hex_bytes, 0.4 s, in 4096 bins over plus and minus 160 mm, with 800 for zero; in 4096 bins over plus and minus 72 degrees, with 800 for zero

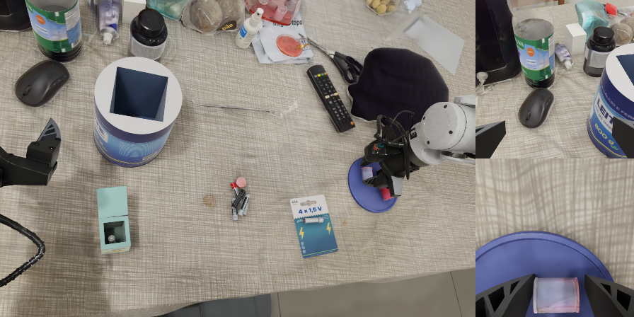R 541 679 253, 0 100 0, 2 0 100, 37. L -124 484 199, 14 59 80, 99 0 -17, 90. Camera 704, 30 89 33, 95 -32 0

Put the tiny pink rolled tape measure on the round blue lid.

91A7ED6438047FB786982800800800800800800000
